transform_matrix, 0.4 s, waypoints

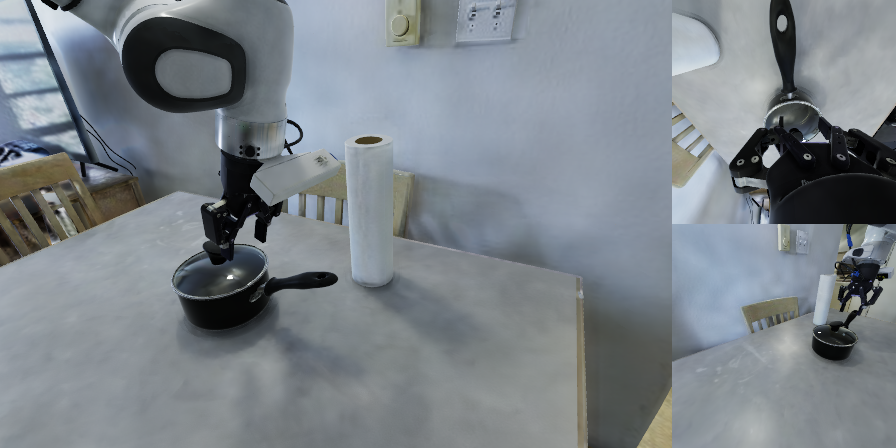R 603 -81 156, -3 28 -96, -99 10 5, 64. Camera 270 -463 434, 75 47 -46, 50 -87 -7
matrix: -0.108 -0.994 -0.025 0.603 -0.955 0.097 0.281 -0.081 -0.277 0.054 -0.959 0.156; gripper: 0.064

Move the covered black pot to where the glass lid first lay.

matrix: -0.010 -0.996 -0.089 0.626 -0.885 -0.032 0.465 -0.126 -0.466 0.083 -0.881 0.141; gripper: 0.063
